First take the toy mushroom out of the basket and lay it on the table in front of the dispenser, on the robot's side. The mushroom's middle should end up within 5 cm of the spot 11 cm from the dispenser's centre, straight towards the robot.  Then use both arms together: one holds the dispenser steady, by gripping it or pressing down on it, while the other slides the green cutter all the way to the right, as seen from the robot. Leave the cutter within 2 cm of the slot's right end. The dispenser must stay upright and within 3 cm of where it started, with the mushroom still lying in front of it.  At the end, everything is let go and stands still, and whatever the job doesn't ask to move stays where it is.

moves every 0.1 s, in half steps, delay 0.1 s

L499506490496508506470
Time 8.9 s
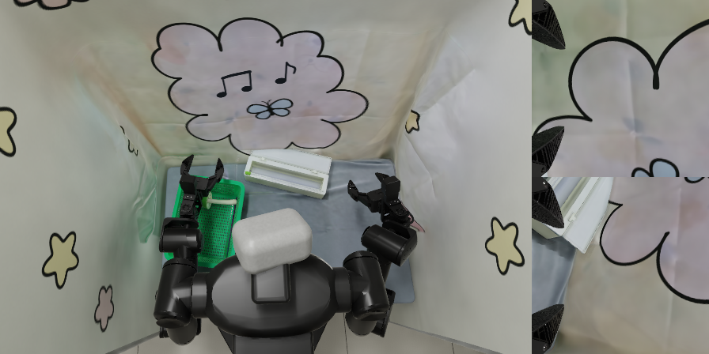C572 R584790346479558579596499527092e572782228 L443789368514526596599500485093e432783222

L497512480493518514470
L492516470491524521474e405472490
L490518467491526525487e395464490
L490520465490528529500
L494520464490530527500
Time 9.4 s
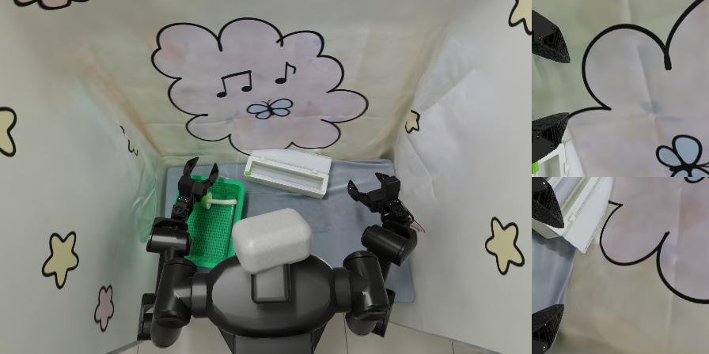C572 R584790346479558579596499527092e572782228 L443793362527535590594512467063e416778221

L492518464489530525500
L488518465490530527500
L488518467490528527500
L490518467490528527500
L492518466489530525500
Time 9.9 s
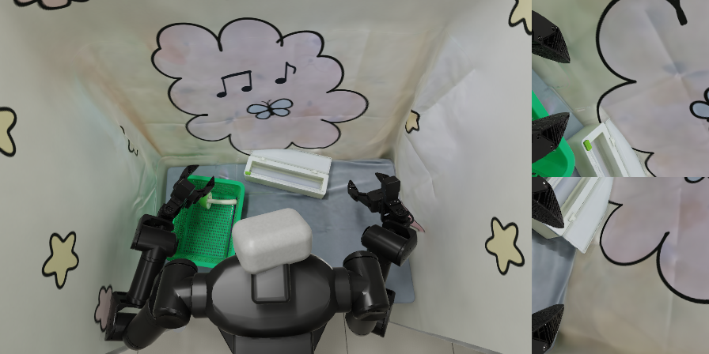C572 R584790346479558579596499527092e572782228 L442798353540551576577527442063e398767222

L492518466489530525500
L490522465490528527500
L490522465490530527500
L492520464489530525500
L490520467490530527500
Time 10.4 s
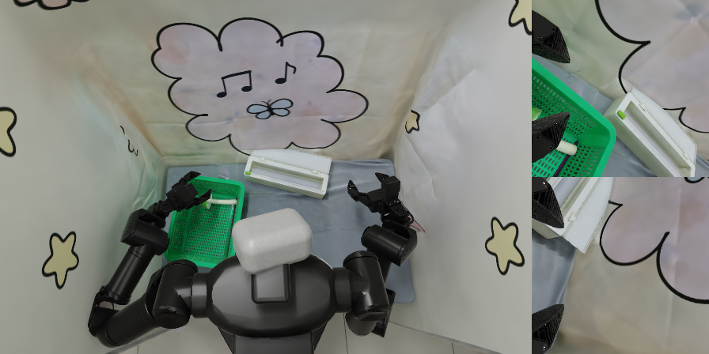C572 R584790346479558579596499527092e572782228 L440803344546567559551534421063e384754226

L492522464490530527500
L492522466489530525500
L492524464489530525500
L490522467489528525500
L495514476493516514500
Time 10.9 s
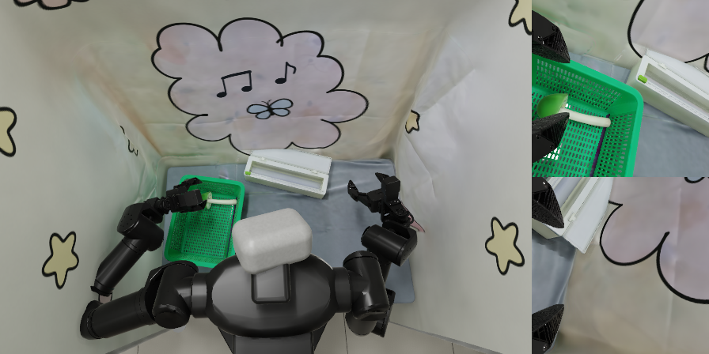C572 R584790346479558579596499527092e572782228 L439808335542581540520534408063e375741233

L497512482495514512500
L499512478495518514500
L497510480495518514500
L499508486495512510500
L499506488496512508500
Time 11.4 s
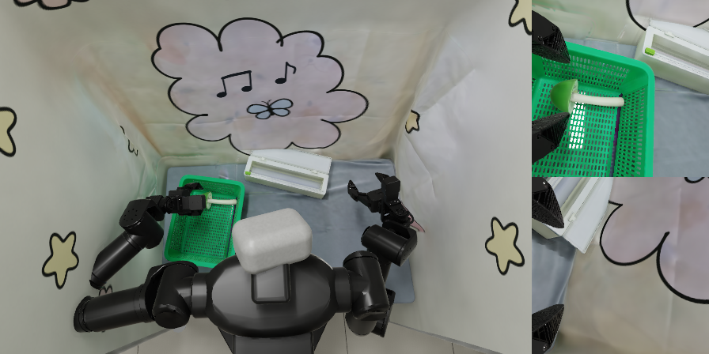C572 R584790346479558579596499527092e572782228 L437811330537588530504531405063e371734239

L499506486496512508500
L497508486496512508500
L497508486497512510500
L496506492496508508500
L498502496
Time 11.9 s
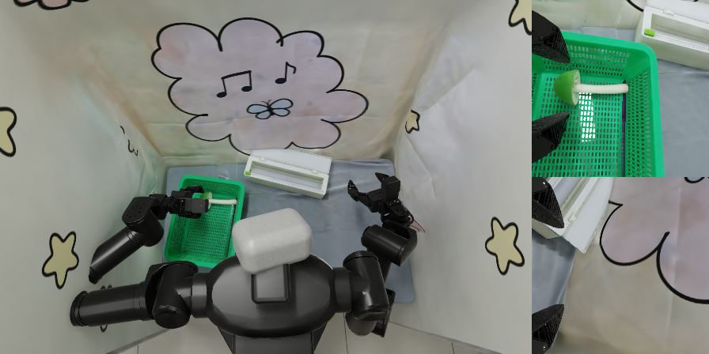C572 R584790346479558579596499527092e572782228 L437813327533591524492528404063e370729244

hold
hold
hold
L510522507500500500476
L513526509500500500476
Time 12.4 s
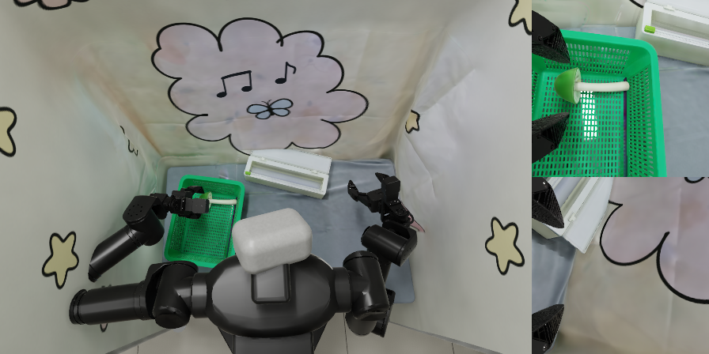C572 R584790346479558579596499527092e572782228 L437814327532592523491527404060e370729245

L515544511500502500481
L515534511500500498492
L525546509498500498500
L523554519
L531564512500502498500
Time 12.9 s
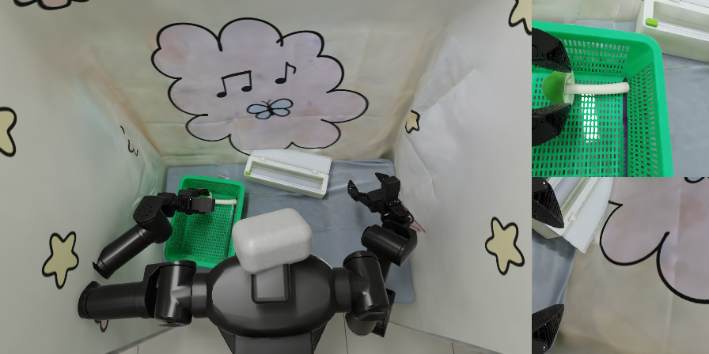C572 R584790346479558579596499527092e572782228 L440824330531592523490527404039e373739248

L521542509
L516534507
L513532511
L514532507
L510526505
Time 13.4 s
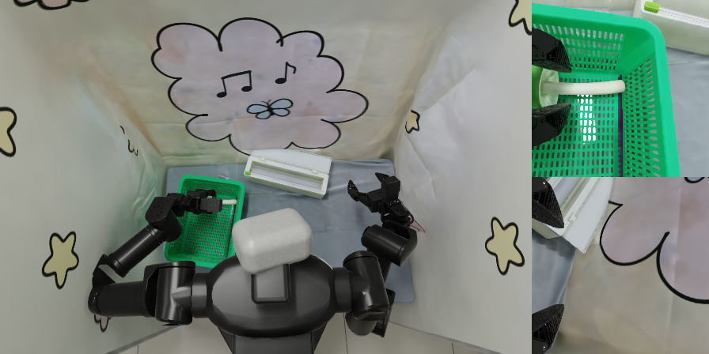C572 R584790346479558579596499527092e572782228 L445834332532592523489527404039e379750249

L510522505
L508518505
L508514505
L506514506
L506514504
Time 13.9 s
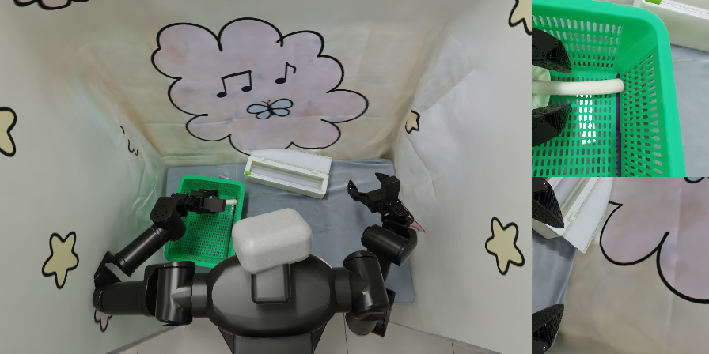C572 R584790346479558579596499527092e572782228 L447839333532592523489527404039e381754250

L506514504
L504508504500500498462
L502502502500500498462
L500500502500500500471
L500500502500500500489
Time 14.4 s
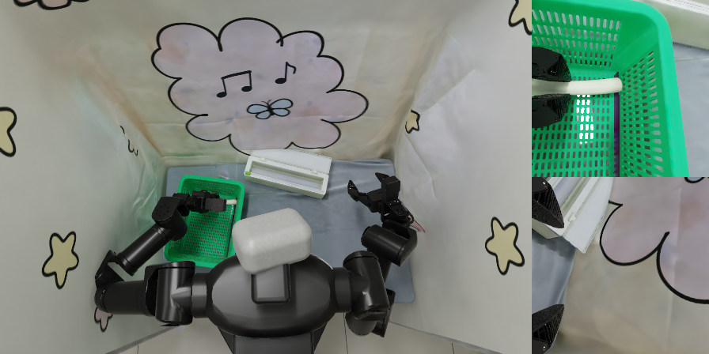C572 R584790346479558579596499527092e572782228 L447841334533592522489527404010e382756250

L500500502500500500493
L500500502500500500493
L502498502500500500493
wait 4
L500474500
L500450500
L500430502
L500426500
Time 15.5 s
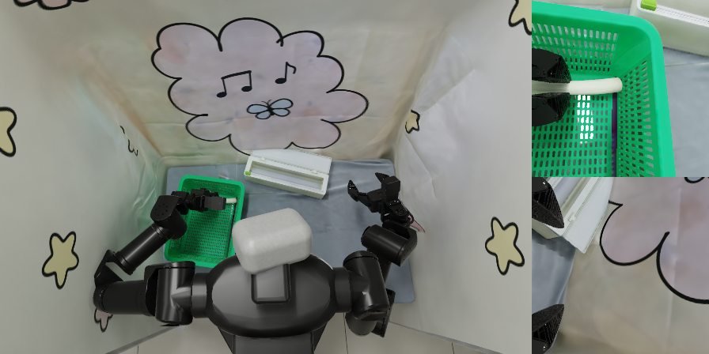C572 R584790346479558579596499527092e573782228 L447835334533592522489526404008e381754251

Re516494493 L500430500
R496506500500496500500e523492489 L500430502
R496510496498492498500 L502428502
R492516496496490498500 L504422504
R494510498498492498500 L504450504
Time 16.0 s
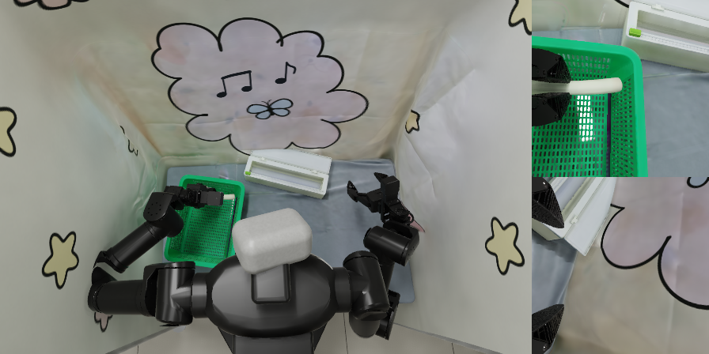C572 R583791346476558578595499530092e576781226 L448817333533592521490526404008e378748252

R490516499498488498460 L522458503502504500493
R484522497496484498460 L542456497
R484526495494484498460 L554446503502506500493
R480526497496482500460e544482491 L566470500502506498493
R480526497496480500460e548478491 L574494499502506498493
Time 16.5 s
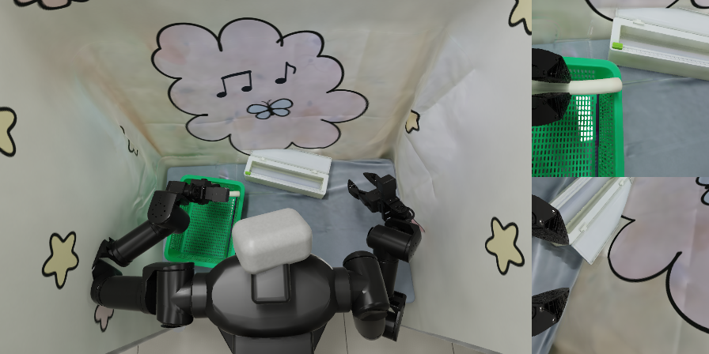C572 R579795346468561573591498542051e581779225 L455806334532592521487527404008e380750258

R490530495494480496460 L582508493500506498493
R492518498496488498467 L554504495
R488518499496488500482 L552508495498504498493
R482522497496484498495 L560512498500504500493
R482528497496480498500 L578516495
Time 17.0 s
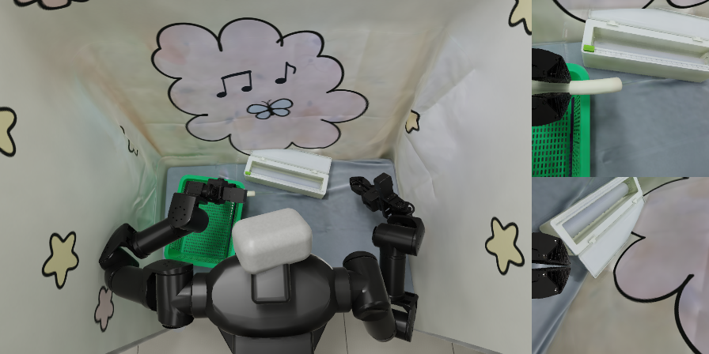C572 R576800345459564565584497555000e589775225 L470807334533592521485527405008e389758267

R488518499496488500500 L550510495
R490520499496490500500 L550510495498504500493
R484520501498482498500 L558514500500504500493
R482526499496480498500 L576518495498506500493
R490516501496488500500 L546512495
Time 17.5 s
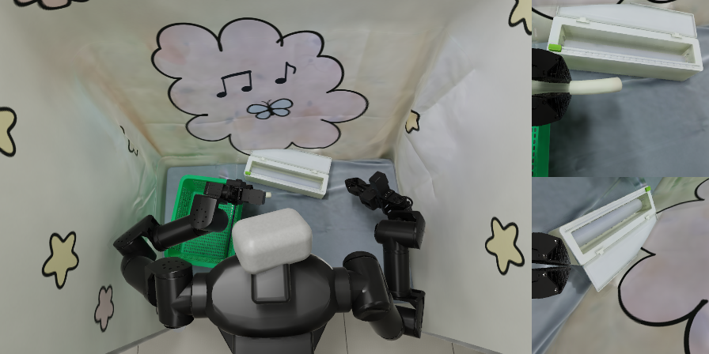C572 R573806345451567557574497567000e594773226 L485810333534592520482527406008e399765275

R488516503496488500500 L548514497500504500493
R486520505498484498500 L556522501
R484526503496482498500 L572526496500506500493
R488516501496488500500 L546516497
R490514503498488500500 L540524498
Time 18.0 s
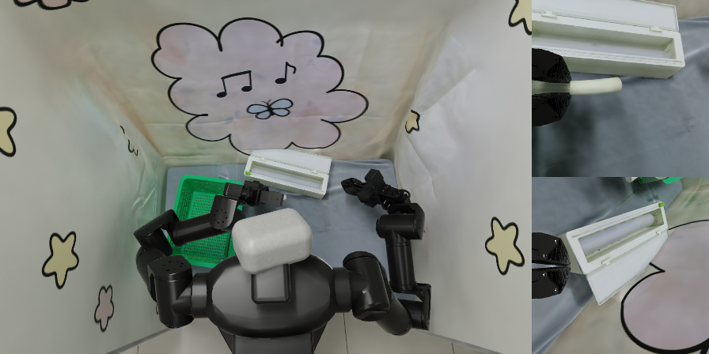C572 R570811345446569547565499576000e599771231 L499814333535592519479527406009e411769281

R486520505498484500500 L548536501500502500492
R486528505496482500500 L562546494
R490516503496488500500 L538530494
R494512504 L528538494
R490516507 L528556500
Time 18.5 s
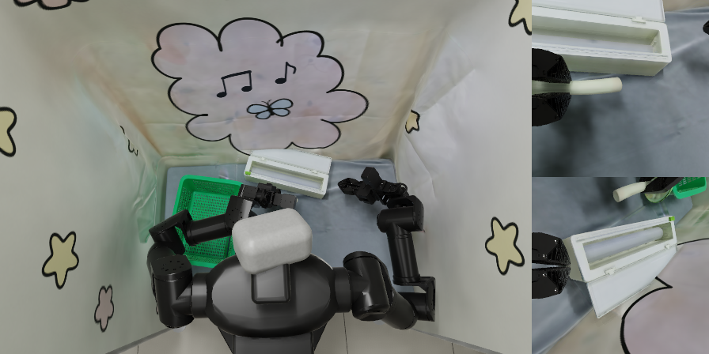C572 R568816345441571539555500584000e603770235 L510821333535592519477528407009e420773282

R490520507 L532566492
R492512504 L521544491
R496506504 L514536493
R496504504 L510536497
R496504504 L506538496
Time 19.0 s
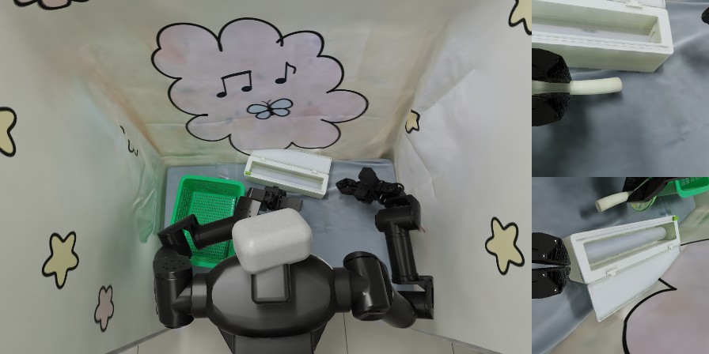C572 R567819345441571538555500584000e602771236 L516833333535592519477528407009e425776279

R496502504 L506530498
R498502504 L506524498
R498500504 L504520498
R496500504 L502516498
R496500504 L502514498
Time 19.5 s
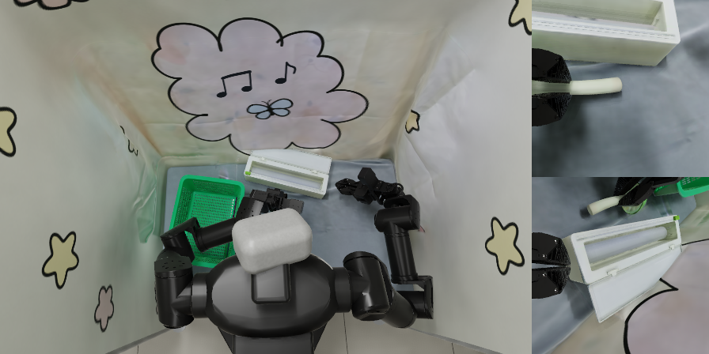C572 R566820346441571538555500584000e602771236 L517839333535592519477527407009e427777277

R498500502 L504514498
R498500502 L504514498
R498502502 L504514498
L502510498
L500504498
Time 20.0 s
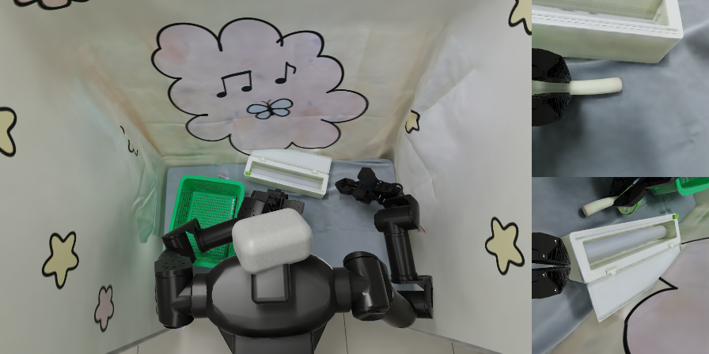C572 R566820346441571539555500583000e602771236 L518842332535592518477527407009e428778276

hold
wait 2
L500502498500502500530
L500502498500502500530
L498500500500500500526
L498500500500500500511
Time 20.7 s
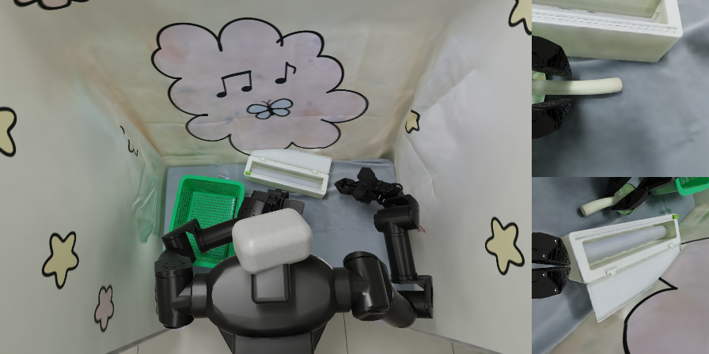C572 R566820346441571539555500583000e602771236 L518842332535592518477527407031e427778277

L498476496
L500450494
R494502502 L498430500498498496500
R488504503 L492424502496496494500
R486504503 L490428507496494494500
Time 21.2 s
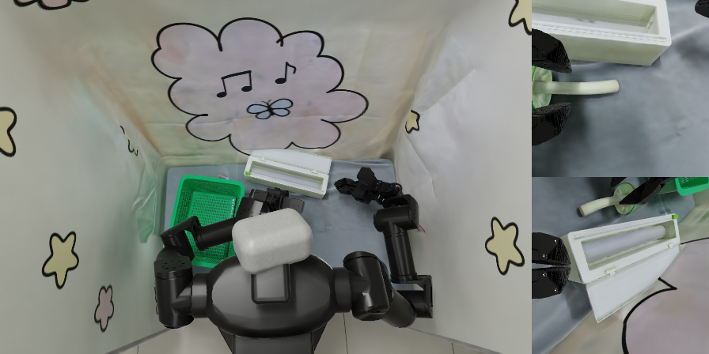C572 R565821346441571539555500583000e602771237 L517833330536592516478525406038e426777278

R483506509 L473448522496492492500
R479508515 L452464535493492490500
R475510516 L437472544492490493500
R481512513 L439480546492490493462
R485512509 L439488546492490493462
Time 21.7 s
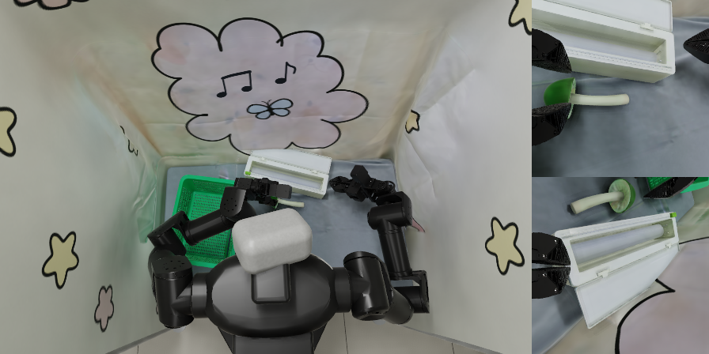C572 R560823349441571539555500583000e600773239 L508822336541590512486519403034e419773280

R490512507 L435496548492488493471
R494508504 L456498533496492496491
R498508502 L456500533494492496500
R500508502 L450498535492494493500
R500510502 L431498550492490493500
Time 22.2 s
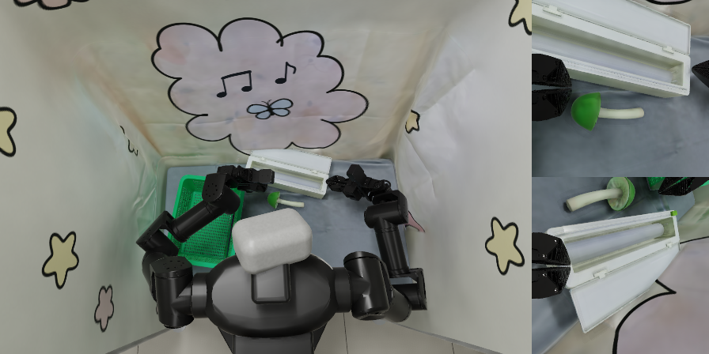C572 R558825350441571539555500583000e599774241 L496821345546588508493512401000e413771279

R500506502 L454498533496492496500
R500506500 L454502531494492496500
R502506500 L450506533492492493500
R502508500 L435508544492490495500
R502506500 L454504531494492496500
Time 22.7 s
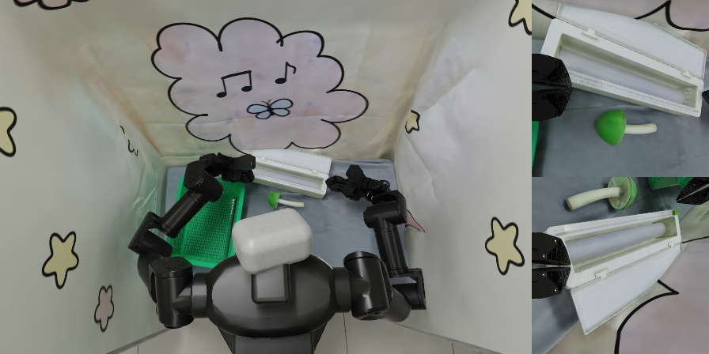C572 R558827351441571539555500583000e599774241 L483821354551586505500506400000e408769278

R500504500 L463504524496494496500
R502506498 L469506522
R502506498 L465508522498496498500
R502506498 L473504518
R502508498 L479504515498498500500
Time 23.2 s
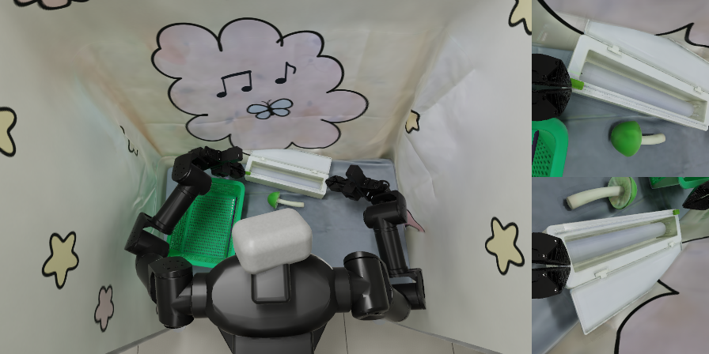C572 R558827351441570539555500584000e599774241 L475823359553585504504502400000e407768279

R502508498 L485502513
R502508496 L487500511498498498500
R502508496 L489500509
R502510496 L489502509
R502510496 L491502509
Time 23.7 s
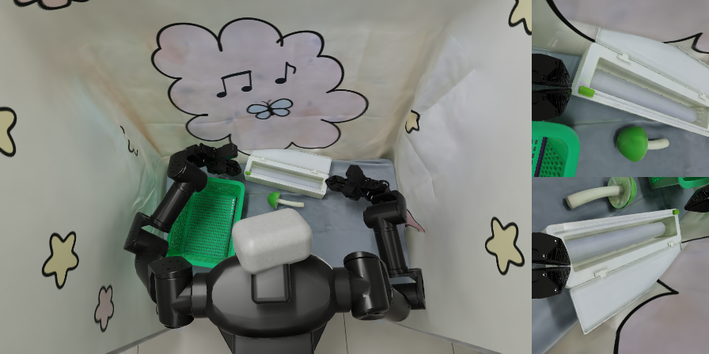C572 R558827351441570539555500584000e598774241 L471824361554584504505501400000e406767280

R504510496 L489500509
R504510496 L492500506
R504510496 L494498504
R504510494
R504510494
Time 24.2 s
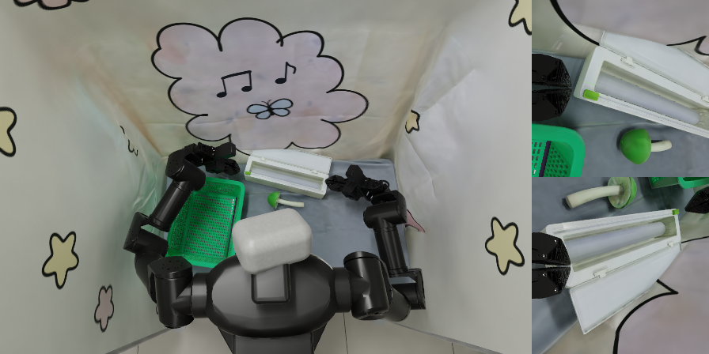C572 R558827351440570539555500584000e598774241 L470824363554584504505501400000e407767280

R504510494
R504510494
R504510494
R504510494
R504510494
R504510494 L514508497
R504510494 L528516492
R504510494 L539516488
R504510494 L541512485
R504510494 L553506485
R504510494 L561504482
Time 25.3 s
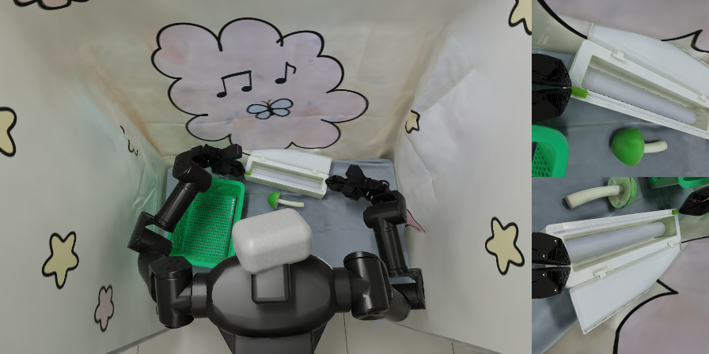C572 R558827351440570539555500584000e598774241 L476826361554584504506501400000e409768280

R504510494 L573502476500498496500
R504510494 L577502475500494494500
R504510494 L580502473500494494500
R504510494 L551500483
R504510494 L551500483500498496500
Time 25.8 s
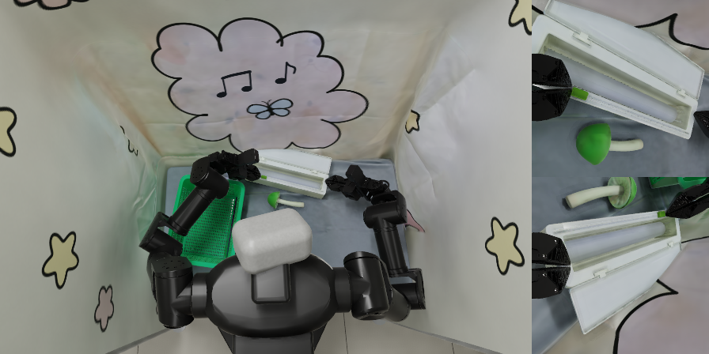C572 R558827351440570539555500584000e598774241 L492827357556583506510500401000e417773280

R504510494 L559500482502492496500
R504510494 L580500473502494494500
R504510494 L553500481
R504510494 L551500483500496496500
R504510494 L559500482500492496500
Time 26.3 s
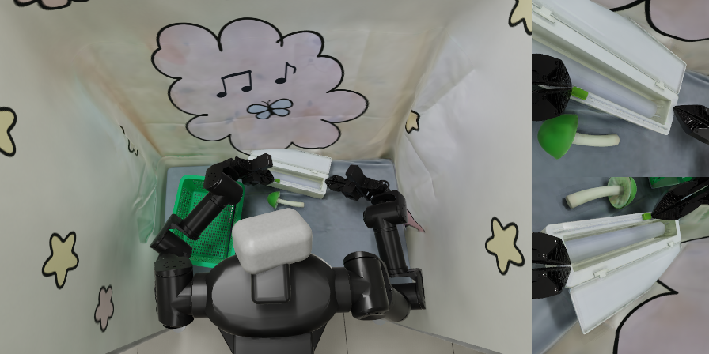C572 R558827351440570539555500584000e598774241 L505827353558581510515501401000e424776278

R504510494 L580500471500494494500
R504510494 L551500481
R504510494 L551500481500498496500
R504510494 L561500482502494496500e530506500
R504510494 L580500473500494494500e540506498
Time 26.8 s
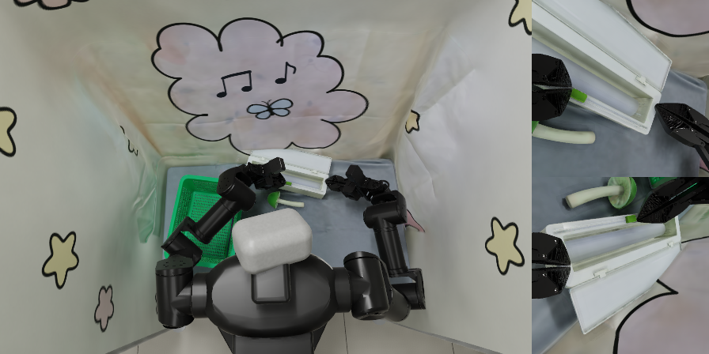C572 R558827351440570539555500584000e598774241 L518827350560579514521501402000e432779276

R504510494 L549498481
R504510494 L549498481500496496500
R504510494 L559502480500492496500
R504510494 L574500471500494496500e542504493
R504510494 L549502481e520500503
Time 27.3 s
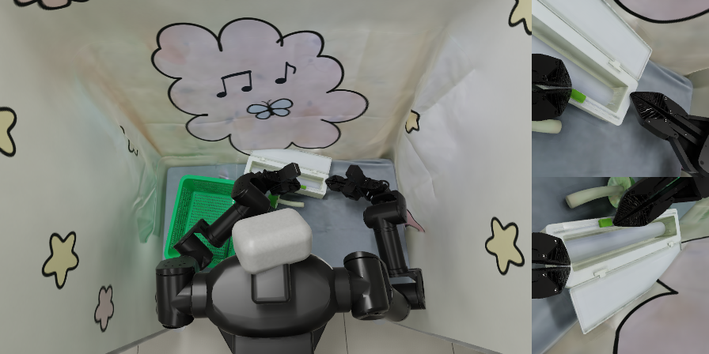C572 R558827351440570539555500584000e598774241 L533827346562577518527501404000e441781275

R504510494 L537500486500498498500
R504510494 L535500490
R504510494 L539500486500498496500
R504510494 L529502488
R504510494 L523502489500498498500e502496508
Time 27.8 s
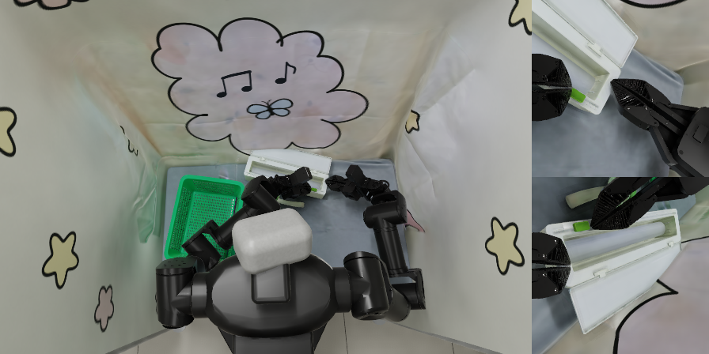C572 R558827351440570539555500584000e598774241 L542826343563575519529500404000e447781275

R504510494 L520502493e499494512
R504510494 L512500497502498502500
R504510494 L514500495
R504510494 L518500493500498498500
R504510494 L518500493e500496508
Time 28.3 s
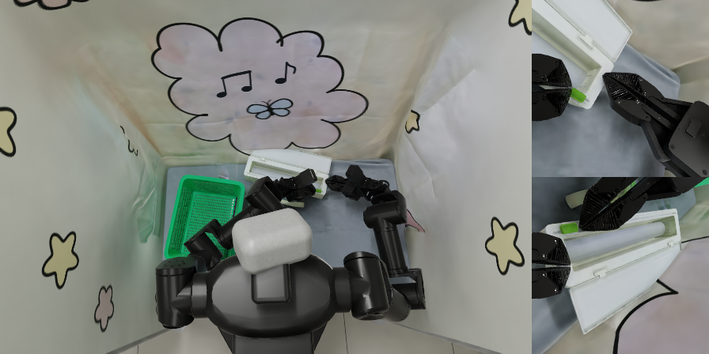C572 R558827351440570539555500584000e598774241 L547826342563575521531501405000e448780275

R504510494 L510502495e497496510
R504510494
R504510494
R504510494
R504510494
R504510494
R504510494
R504510494
R509490489 L494480496
R517470485 L486462495
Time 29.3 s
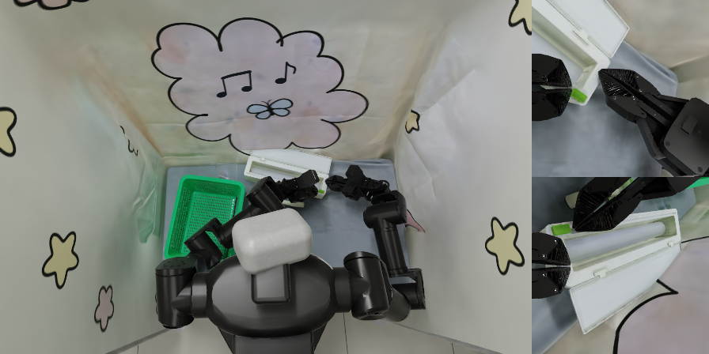C572 R558827351441571539555501583000e599773240 L548826341563575521532499405000e446780276

R533438480500500498540 L474428494505500490540
R545416475502500498540 L461412490507500484540
R554412471502500498540 L447412483507500480540e427506480
R558416468502500498540 L445412481507500480540e424504475
R556424468500500498540 L441422488507498482540
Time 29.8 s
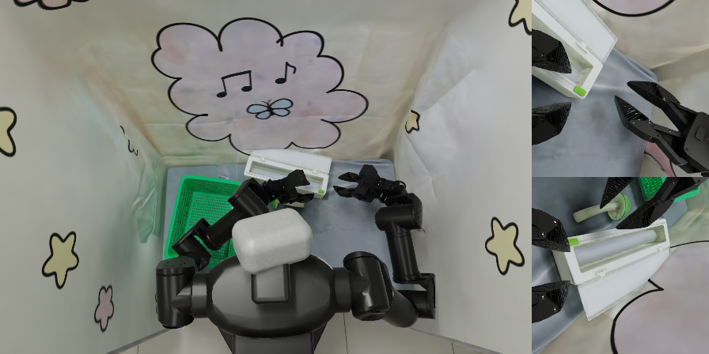C572 R566810345440571538555501584042e604769236 L539809338571566523531500405042e438781274

R552432471500502498540 L449428485507500482540
R531462484502502498531 L469460490503500490531
R514488495502500500518 L488486499502498498519
R502500496500500500508 L502496498500500500509
L504496498
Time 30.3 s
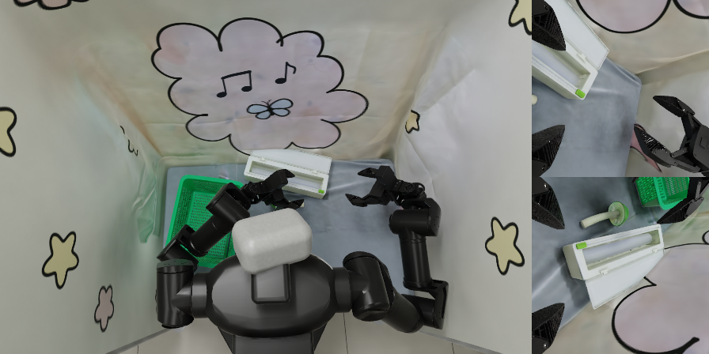C572 R574799340441571539555500584091e607766233 L531798336576559526532501405091e428781268

L504496498
L504496498
hold
hold
hold
